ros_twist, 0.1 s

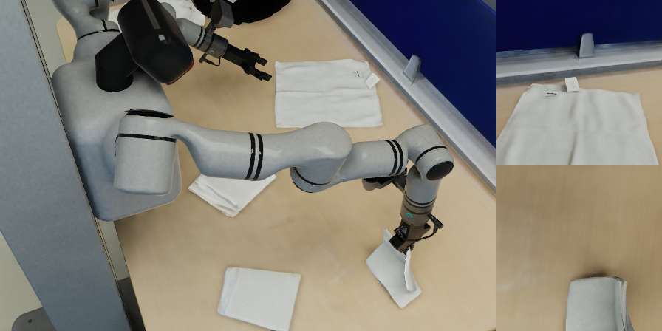R 488 -303 107, 14 5 -99, 98 16 15, 9. L 424 327 143, 80 -21 -56, -24 -97 2, 64. Camera -70 -785 1082, 25 62 -74, 93 -37 0

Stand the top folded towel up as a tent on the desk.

right_twist: {linear: {x: -0.102, y: -0.040, z: 0.083}, angular: {x: -0.02, y: -0.30, z: -0.30}}
right_gripper: {position: 0.000}
left_twist: {linear: {x: 0.000, y: 0.000, z: 0.000}, angular: {x: 0.00, y: 0.00, z: 0.00}}
left_gripper: {position: 0.064}
